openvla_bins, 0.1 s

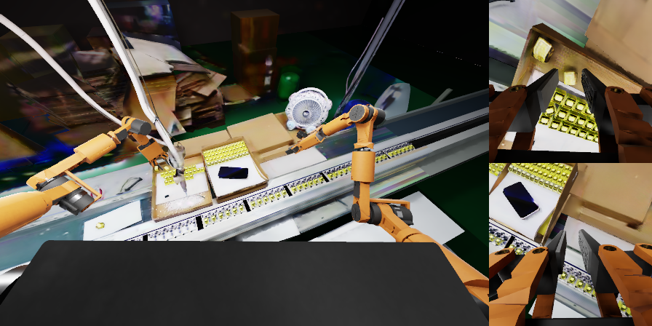R 216 -59 785, -39 27 88, 65 -59 47, 18. L -454 14 941, 3 54 84, 68 -63 38, 34. Base. Camera 921, 1 -61 -79

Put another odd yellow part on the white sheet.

128 128 128 128 128 128 65 128 129 129 128 128 128 124 128 128 128
